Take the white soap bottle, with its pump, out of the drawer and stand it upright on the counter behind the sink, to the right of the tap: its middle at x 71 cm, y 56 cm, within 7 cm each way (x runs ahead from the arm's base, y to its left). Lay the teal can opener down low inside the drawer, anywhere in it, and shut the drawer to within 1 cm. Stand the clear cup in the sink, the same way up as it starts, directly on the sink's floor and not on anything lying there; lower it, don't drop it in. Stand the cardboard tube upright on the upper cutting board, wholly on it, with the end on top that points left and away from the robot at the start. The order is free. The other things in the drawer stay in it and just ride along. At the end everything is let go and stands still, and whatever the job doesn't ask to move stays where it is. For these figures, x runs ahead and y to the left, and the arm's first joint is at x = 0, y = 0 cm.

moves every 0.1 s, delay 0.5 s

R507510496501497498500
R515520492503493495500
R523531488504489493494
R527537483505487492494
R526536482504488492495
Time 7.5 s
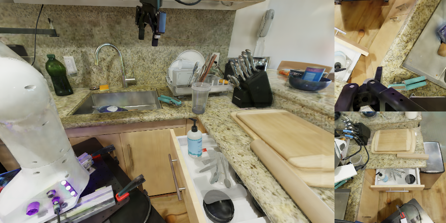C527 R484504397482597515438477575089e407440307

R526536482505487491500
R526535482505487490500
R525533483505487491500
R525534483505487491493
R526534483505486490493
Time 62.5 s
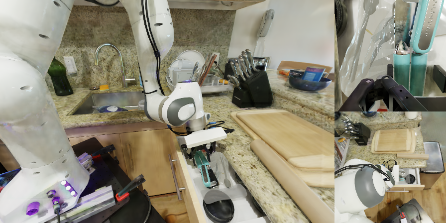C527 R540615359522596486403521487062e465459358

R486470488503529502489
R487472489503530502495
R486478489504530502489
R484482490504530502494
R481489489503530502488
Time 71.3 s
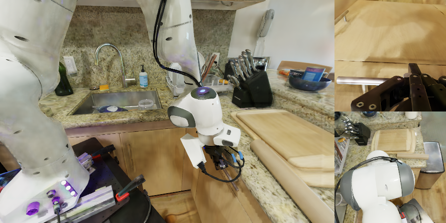C527 R556617352530595506479500598000e480465340

R504496502
R504496502
R504496502
R504496502
R504496502
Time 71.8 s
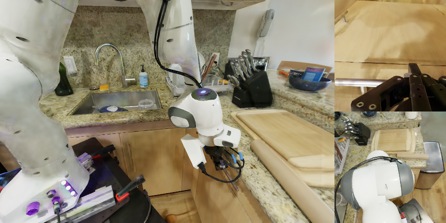C527 R556617352530595506480500598000e480465341

R493493499
R481490496
R471480492498497500500
R461471487496493501500
R461465485493488503514
R463464486492487504509
R466462489491485506507
R467468492493487507500
R468466490492487508507
R467477489494490508507
R469472485491488509505
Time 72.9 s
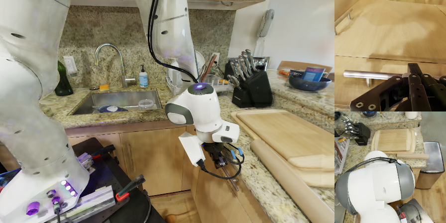C527 R554610349532595504474505596012e474460342

R474468482489485510507
R479462479487482511507
R485460479488481511514
R490462479488480511506
R496470475488480512512
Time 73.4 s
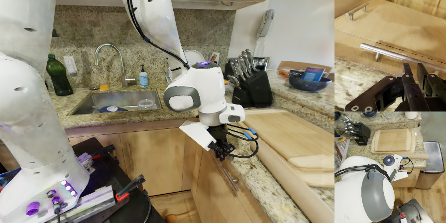C527 R554596348528596498456515589017e459452351

R500477473487480512506
R506486469486479512513
R510493467486478512509
R504502473489483511507
R508508468488484511507
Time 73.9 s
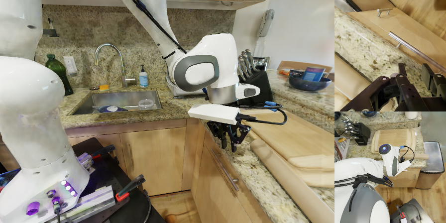C527 R558578341523596485434527570030e450447350

R512511466487483512507
R508513471489486511507
R512513469488485511507
R515512467487482511507
R510513472489485510506
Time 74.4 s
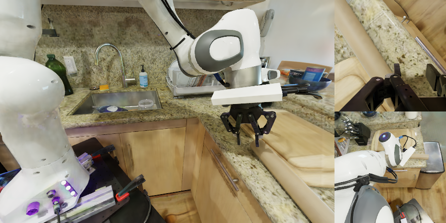C527 R566569333521595476418531548043e452447349

R512512469489485511507
R513512469489485511507
R510512472490486511506
R508517473491488510506
R504521476493490509506
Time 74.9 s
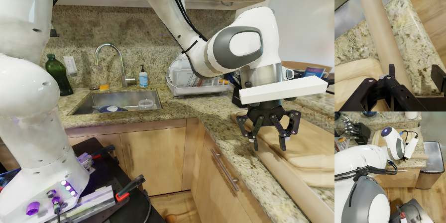C527 R576567324522591466409532526057e458452352

R502524478494492509505
R500525479495494508500
R499524481496495507500
R497523483497495507500
R496522485498495506500
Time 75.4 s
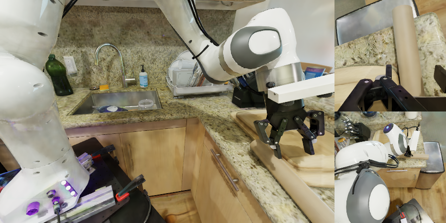C527 R585565316523588458404529507070e464456354

R494520487499497505500
R492521488500498505500
R492523489501498505500
R491524490501498504500
R490523490501499504500
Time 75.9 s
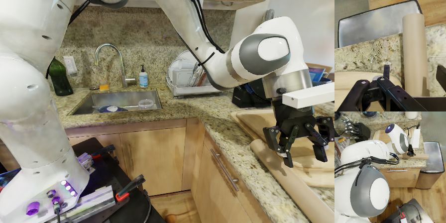C527 R589568312523586454403525499070e468460355

R489521491501499504500
R489519492502499504500
R489518492502499504500
R489518492502499504500
R489518492502499504500
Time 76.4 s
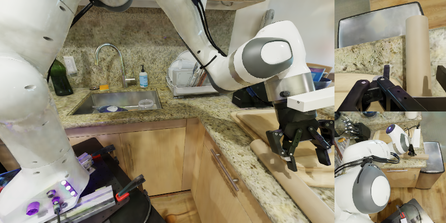C527 R590569311523585453403524497070e470461355

R490515493502500503500
R491511495
R493506499
R495502502
R497500503
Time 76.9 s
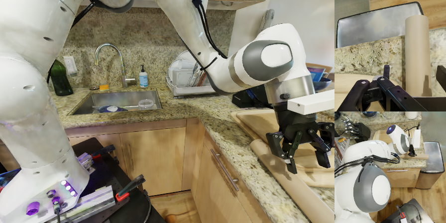C527 R589571310522586453403523496070e470462355

R498498503
R498498502
R498498501
R498498501
R498498501
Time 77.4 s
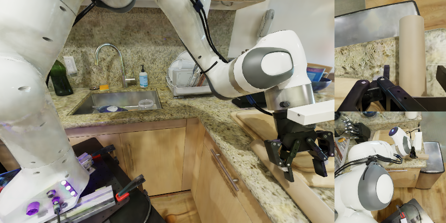C527 R587575308520586454402521497070e471462353

R498498501
R498498501
R498499501
hold
hold
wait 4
